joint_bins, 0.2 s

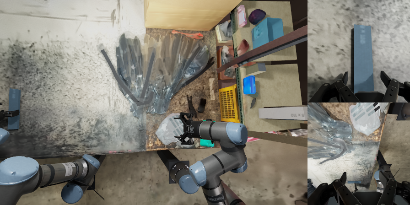R joints -67 -72 -98 -86 117 116, 379 -201 422, 1 50 -87, -100 0 0, 87. L joints -29 -117 -105 -41 77 59, 472 795 37, 26 1 -97, 1 -100 0, 87. Camera 450 22 1197, 7 -15 -99, -1 -99 15

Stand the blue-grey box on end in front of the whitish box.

128 128 128 128 128 128 254 128 127 128 129 128 128 255
